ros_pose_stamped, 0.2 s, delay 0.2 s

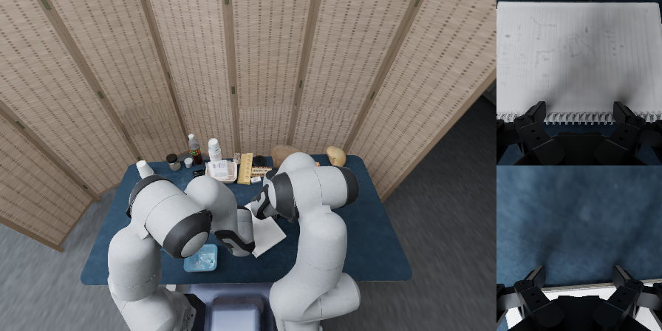R 451 -183 10, 1 -3 -100, -88 -47 0, 85. L 325 -39 23, 22 -36 -91, -84 -54 1, 85. Camera -109 -67 1082, 63 0 -77, -1 -100 -1
right_pose: {position: {x: 0.4511, y: -0.1828, z: 0.0095}, orientation: {x: 0.857, y: -0.515, z: 0.014, w: 0.010}}
right_gripper: {position: 0.0849}
left_pose: {position: {x: 0.3251, y: -0.0388, z: 0.0230}, orientation: {x: 0.857, y: -0.469, z: 0.186, w: 0.106}}
left_gripper: {position: 0.0850}

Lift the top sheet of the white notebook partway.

right_pose: {position: {x: 0.4525, y: -0.1827, z: 0.0036}, orientation: {x: 0.856, y: -0.516, z: 0.016, w: 0.009}}
left_pose: {position: {x: 0.3263, y: -0.0397, z: 0.0235}, orientation: {x: 0.857, y: -0.468, z: 0.187, w: 0.106}}
